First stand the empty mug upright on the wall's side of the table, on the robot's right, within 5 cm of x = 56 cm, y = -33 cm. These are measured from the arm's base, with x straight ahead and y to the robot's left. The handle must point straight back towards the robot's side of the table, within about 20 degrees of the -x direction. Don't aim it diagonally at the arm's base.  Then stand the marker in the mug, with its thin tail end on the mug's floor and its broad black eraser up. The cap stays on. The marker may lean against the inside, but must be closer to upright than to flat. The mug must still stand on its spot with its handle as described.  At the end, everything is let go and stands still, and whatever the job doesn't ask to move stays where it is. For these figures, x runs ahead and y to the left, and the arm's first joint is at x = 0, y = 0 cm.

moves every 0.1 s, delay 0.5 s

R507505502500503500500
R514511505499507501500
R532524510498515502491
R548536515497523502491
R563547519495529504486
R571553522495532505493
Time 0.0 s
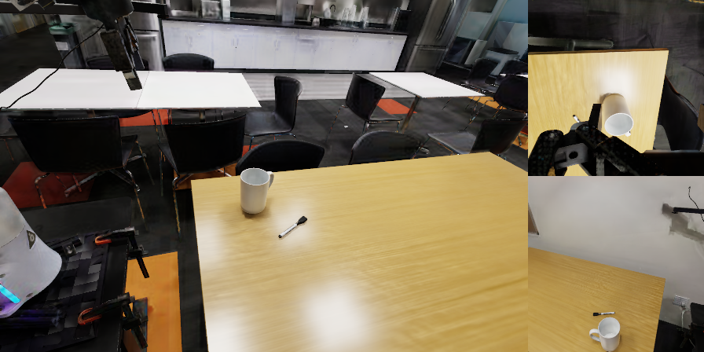C536 R440545384514598516473488596089e329492313

R575555524495533506487
R577553526496534507493
R576554526497534507487
R575555526497534507493
R569562525498535507487
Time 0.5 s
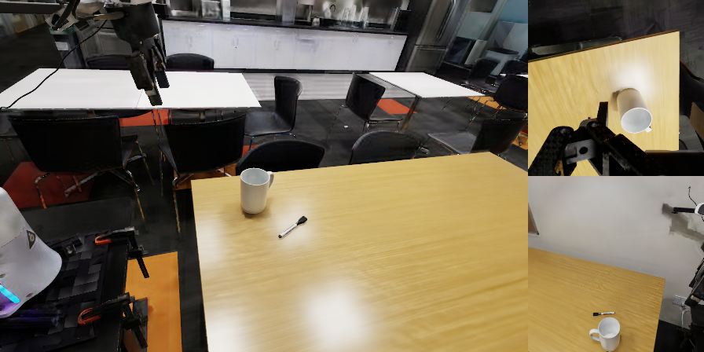C536 R451555387515598511495489599075e337486321

R564567524499535507493
R554571521500534507487
R546572519501532507493
R535559515501526505493
R527545512501520503500
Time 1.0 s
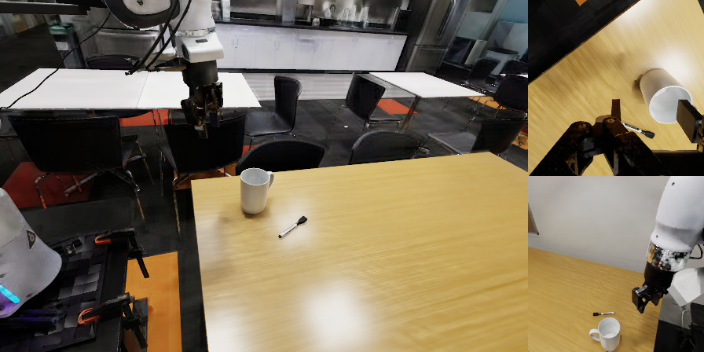C536 R475577394509600501538495592056e367476337

R519524508500512501500
R514508504500507499500
R511498502500503498500
R509494500
R508494499
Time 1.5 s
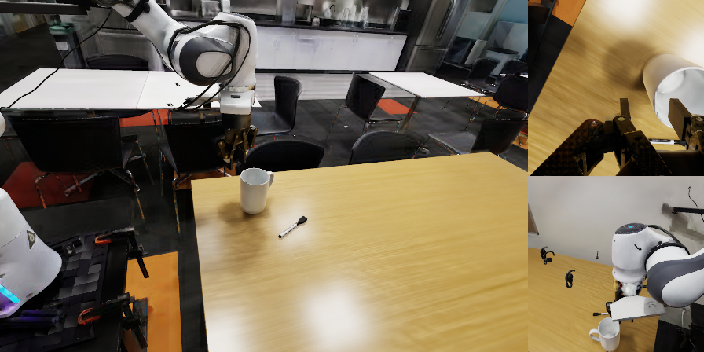C536 R490605400499600499572501569041e400479343

R507495498
R506496498
R504498498
R502499498
hold
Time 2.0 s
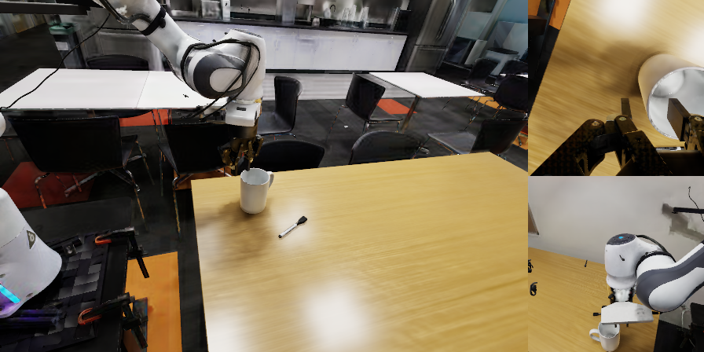C536 R492607402498600499576502565041e407481344

hold
hold
hold
R500510499
R501519499
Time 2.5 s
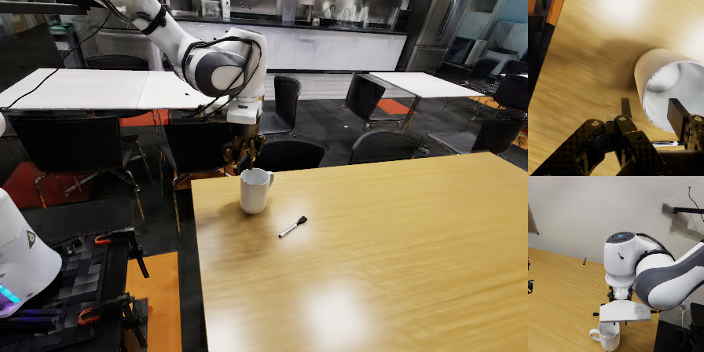C536 R494607401500600499576501565041e407481344

R502532498
R502543499
R502546500
R502544501
R501531503
R500518504
R499508504500500501490
R500503504500500500490
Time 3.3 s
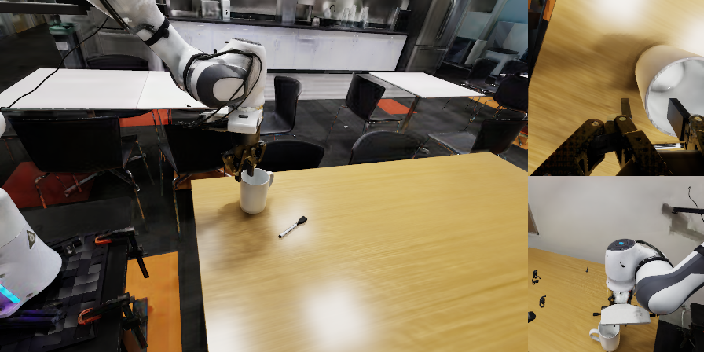C536 R495613400501600499576500565041e410483344

R500502504500500500484
R500502504500500500492
R500502503500500500472
R500502501500500500479
R501502500500500501482
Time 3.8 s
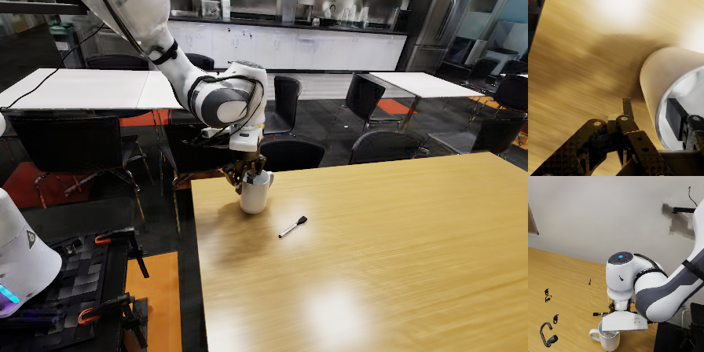C536 R495622399500600499576501565034e417486344

R501502500500500501492
R499503498500501501495
R498504498500501501495
R498504498500500501495
R498504498
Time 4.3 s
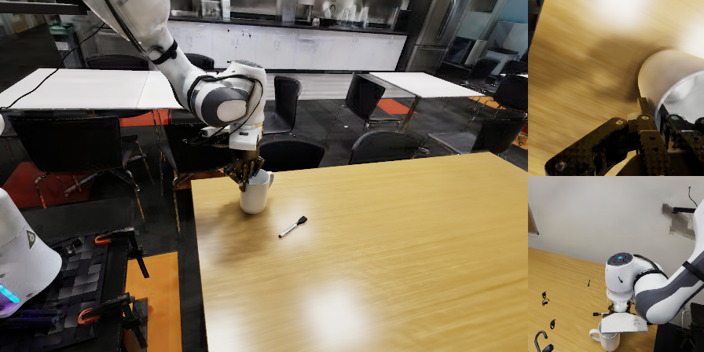C536 R495622401500600499576500565007e416486345

R498504498
R498503498
R498503498
R498503498
R498503498
R498503498
R498503498
R498500498500499501495
R499496497500498501495
R501487493500490501495
R503479489500483501495
R509470479500472501495
R513462472500465500495
R521459460501457500495
R526459452502453499495
R531465444503450499495
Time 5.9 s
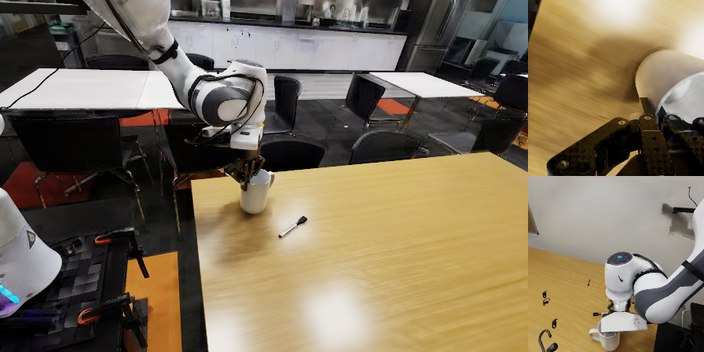C536 R496622400500600499573500568005e416486345

R533471440503448499495
R534475439503447499495
R535477440503447499495
R538479442503447499495
R540481443503447500495
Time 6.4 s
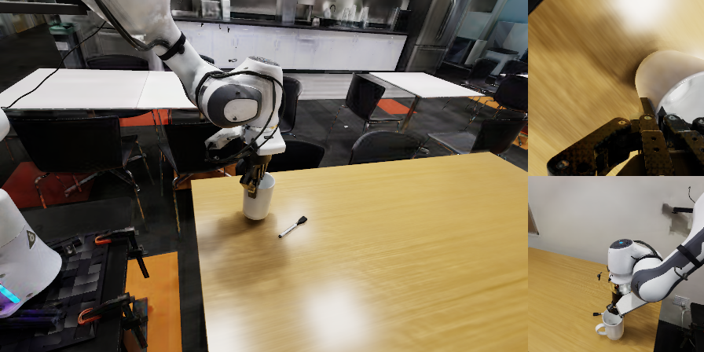C536 R503617385499600498535502594005e416485340

R542483443503447500495
R544484442503447500495
R545484441503446500495
R546484440502446500495
R547484439501446499495
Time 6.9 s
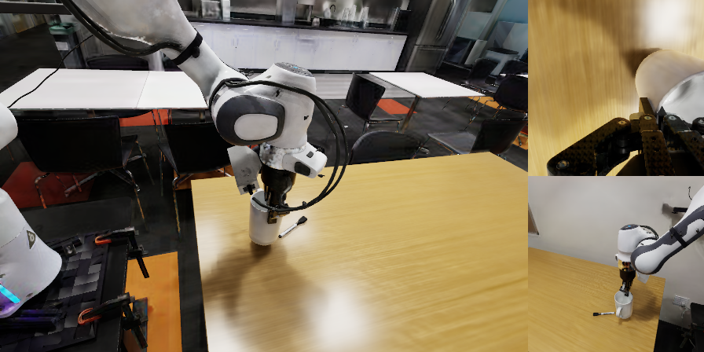C536 R514614358499600499471501596005e418486331

R548484439501446499495
R546487443501447499495
R544490448501448499495
R539495459501453499495
R534499469501458499495
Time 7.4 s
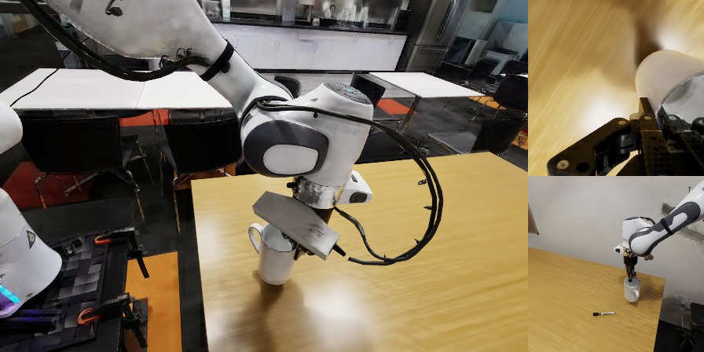C536 R528614330497600501415497553005e425492321

R526503482501468499495
R521504491501475499495
R515501498501484499495
R513497502501489498495
R500500500500500500495
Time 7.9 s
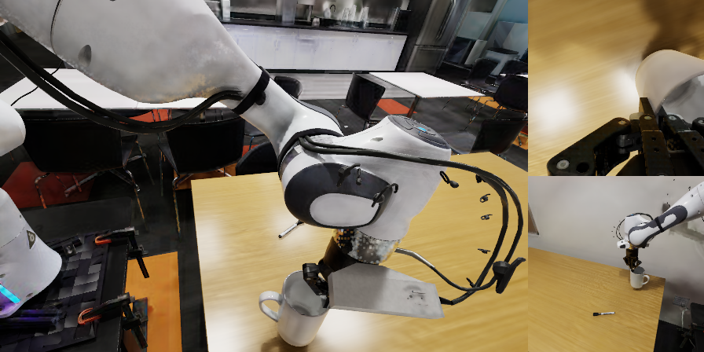C536 R540617308495600499400495496005e433501312

hold
hold
hold
hold
R500499500500500500529
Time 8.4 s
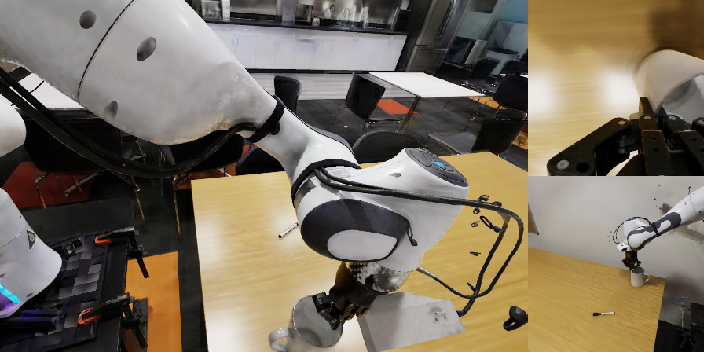C536 R542623305494600500402494479005e437507309

R500499500500500500529
R500494500500500500527
R503485502500500499518
R505467505499502498509
R505454508498504498500
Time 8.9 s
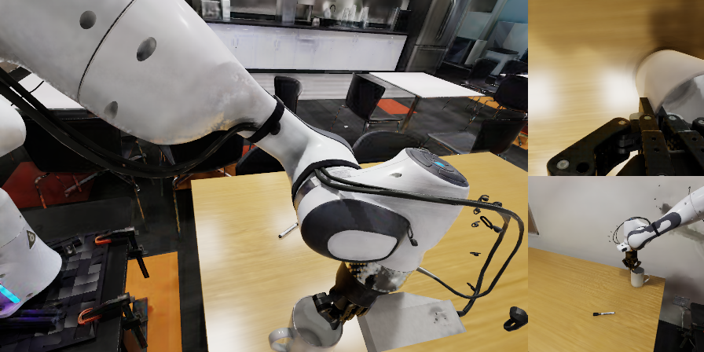C536 R542623305494600499402494480007e437507309

R503442521497510497500
R500435533496514497500
R498441554494519497500
R495450570493522498500
R493468584493524498500
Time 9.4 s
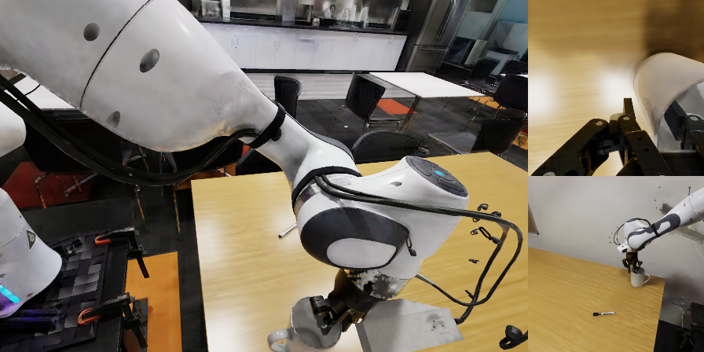C536 R542623303493600499402493482035e437507310

R492482589492524499500
R492492589492524499505
R493496586491524499505
R498498584491524499500
R502500584491524499500
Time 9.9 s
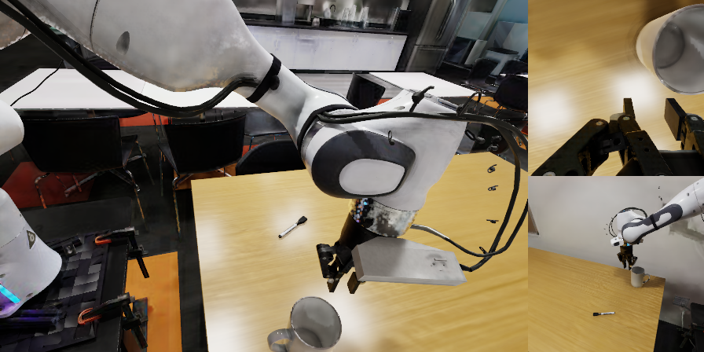C536 R544609318495600494400495502035e436502317

R506506583491524500500
R509512582491525500500
R511524575491525501500
R512534570492525501500
R513540556493523501500
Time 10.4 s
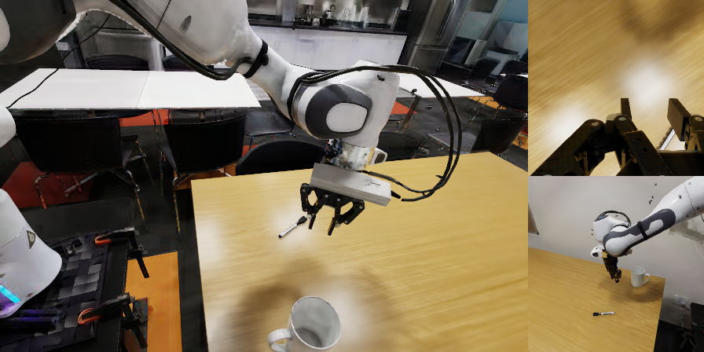C536 R540610357490599486407496536041e439505335

R513541546494521501500
R513532532497516501500
R513521523499512501500
R512506515501508500500
R510494511502505499500
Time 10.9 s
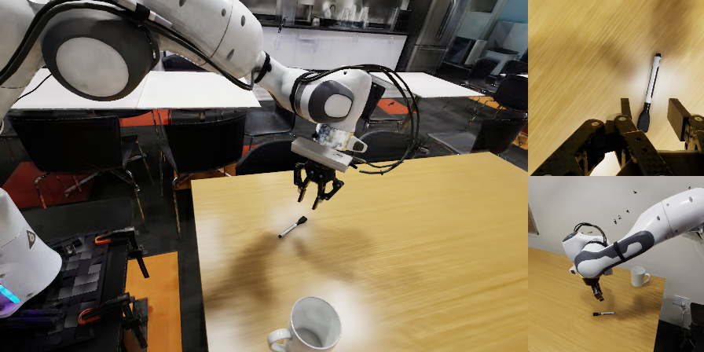C536 R539622385482596479422499562041e447521350

R507487509503503499500
R504484508503502500500
R502484508503502500500
R501486508
R501489507
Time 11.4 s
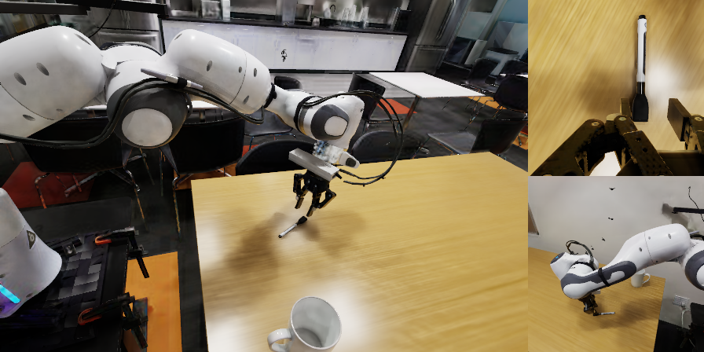C536 R541635391478595476431502572041e452539359

R500493504
R499496502
hold
hold
R499500498
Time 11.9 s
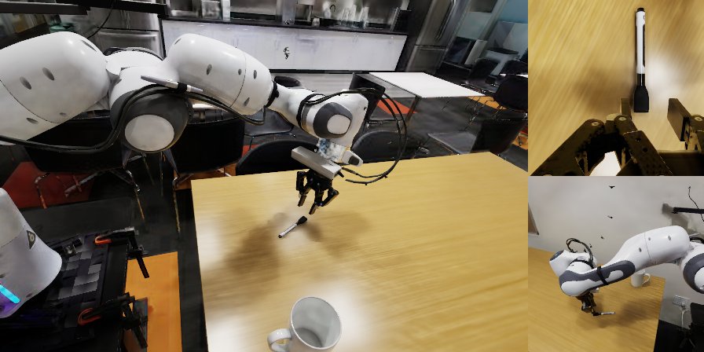C536 R542632393478595479432501574041e452541359

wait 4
R498506498
R498512496501499499500
R497522494502498498500
R497529492503498496500
R496528491503498497500
R494524490503499497500
R495515492502499498500
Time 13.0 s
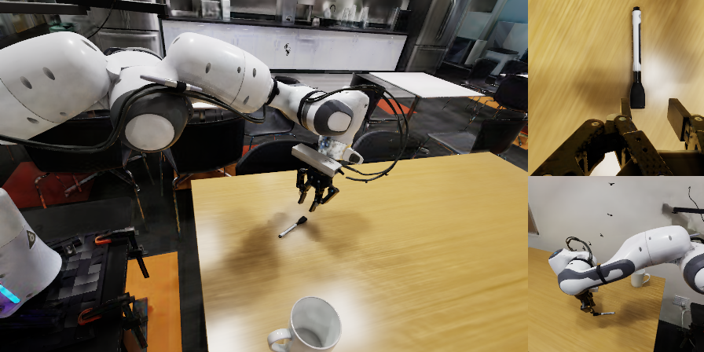C536 R542633394478595479433501574041e452541359

R496508495
R497502498
hold
R500499500501499498494
R501499500501499498494
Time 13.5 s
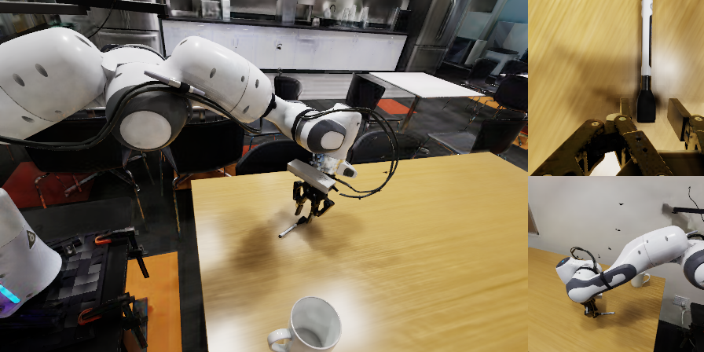C536 R541644391480596481432500573041e452539357

R501499500501499498492
hold
R500500500500500499466
R500500500500500500470
R500500500500500500471
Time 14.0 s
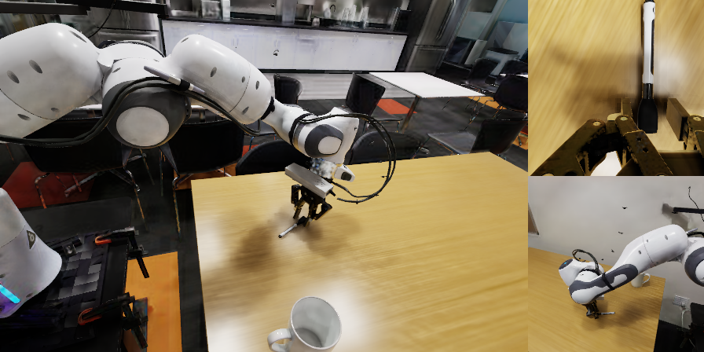C536 R540645391481596481431500573037e452537356

R501500500500500500481
R501500500500500500484
R501500500500500500484
R501501500500500500484
hold
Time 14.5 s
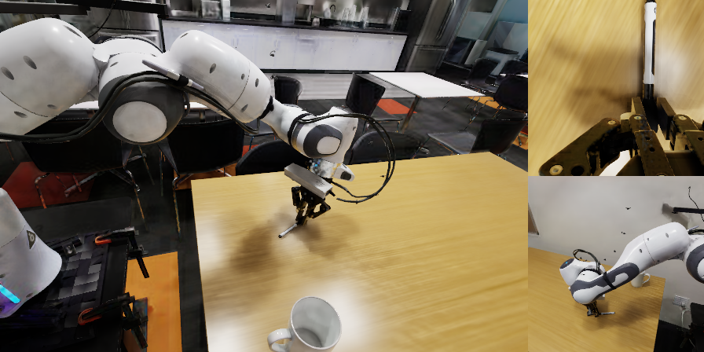C536 R540645391482597482431501572018e452535356

hold
R501497499
R501493499500501499490
R501480497502505497490
R500468494503509495490
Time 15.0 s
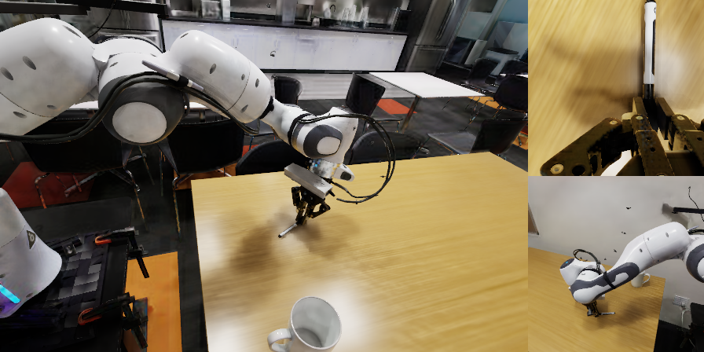C536 R540645391482597482431500573017e452535355

R498450489506516492490
R495435484508522490490
R490422479511530487490
R486414474512535484490
R481412468511538481490
R478414463509540479490
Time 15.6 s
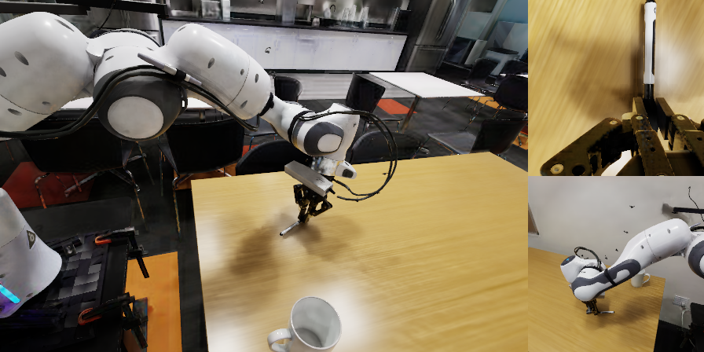C536 R543639390486598485437503577017e450528352

R476422456507542478490
R476429451505543477490
R477441443502544476490
R479449437499544475490
R481462431496544474490
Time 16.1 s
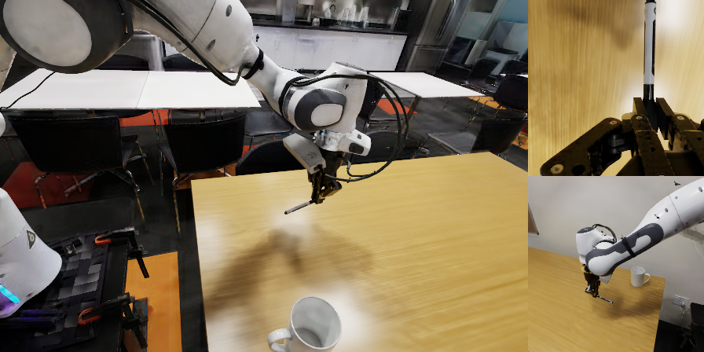C536 R546610383507600499474503596017e436503344

R483472429494542475490
R487482449496530482490
R490488444494530483490
R494491435492533482490
R495495421487537482490
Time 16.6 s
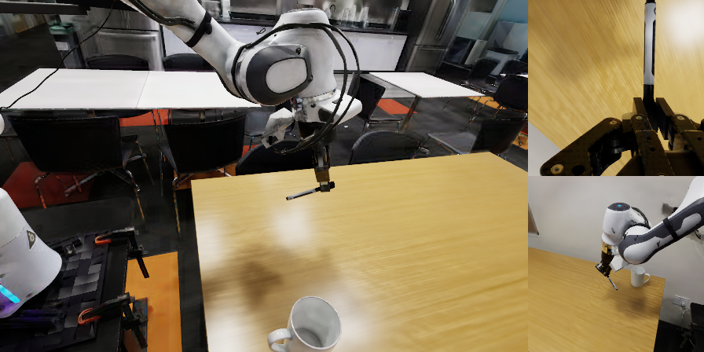C536 R542588361535592486529503596017e415485339

R494497412484540482490
R495498413482539484490
R498499416481538485490
R503501427482533489490
R508500437483529491490
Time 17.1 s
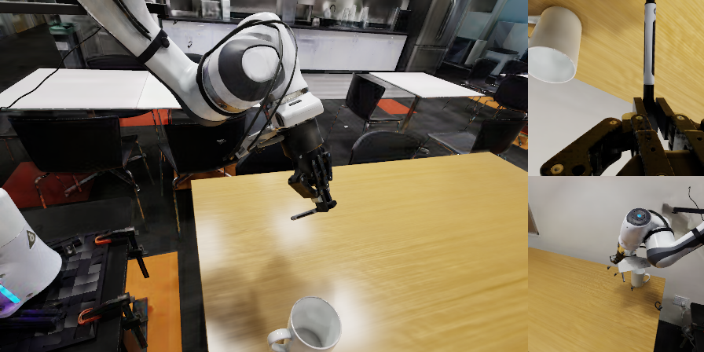C536 R538586340544581462563502577017e407480337

R512498454486522493490
R514496466489516495490
R515494481492510497490
R514492489494506498490
R513490495495504498490
